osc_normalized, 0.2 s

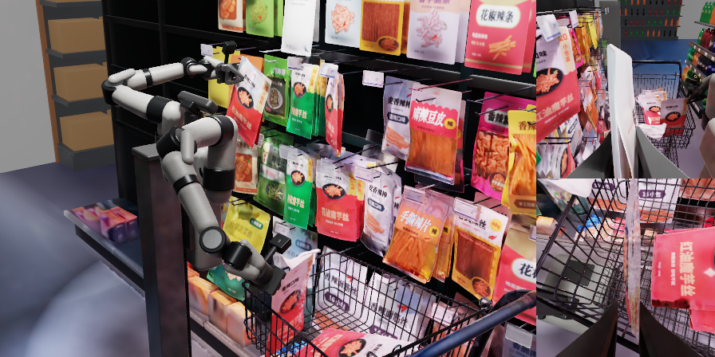R -40 -500 976, 66 28 -69, 26 -96 -14, 15. L 302 120 1375, 3 -100 -6, -100 -3 0, 14. Base. Camera -881 -1586 1768, 57 75 -34, 80 -60 0

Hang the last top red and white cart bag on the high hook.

[0.001, -0.004, -0.001, -0.005, 0.002, -0.004, 0.67, 0.000, 0.000, 0.000, 0.000, 0.000, 0.000, 1.00, 0.000, 0.000, 0.000]
